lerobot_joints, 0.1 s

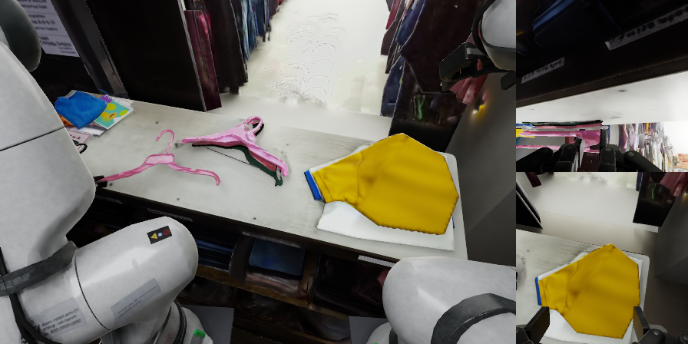R joints -7 -63 -5 -158 -1 124 -10, 353 -303 948, 49 -3 -87, -1 -100 3, 90. L joints 34 31 31 -127 -70 96 -18, 369 524 613, 61 -63 -49, 73 68 3, 20. Camera -111 15 1259, 64 8 -77, 8 -100 -4
{"right_j1.pos": -6.8, "right_j2.pos": -62.9, "right_j3.pos": -4.7, "right_j4.pos": -158.5, "right_j5.pos": -0.9, "right_j6.pos": 124.1, "right_j7.pos": -10.0, "right_grip.pos": 100, "left_j1.pos": 33.9, "left_j2.pos": 31.0, "left_j3.pos": 30.7, "left_j4.pos": -127.1, "left_j5.pos": -70.1, "left_j6.pos": 95.9, "left_j7.pos": -18.3, "left_grip.pos": 22}

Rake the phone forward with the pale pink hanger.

{"right_j1.pos": -6.8, "right_j2.pos": -62.9, "right_j3.pos": -4.7, "right_j4.pos": -158.5, "right_j5.pos": -0.9, "right_j6.pos": 124.1, "right_j7.pos": -10.0, "right_grip.pos": 100, "left_j1.pos": 42.6, "left_j2.pos": 35.2, "left_j3.pos": 33.3, "left_j4.pos": -126.7, "left_j5.pos": -70.4, "left_j6.pos": 91.6, "left_j7.pos": -10.4, "left_grip.pos": 0}
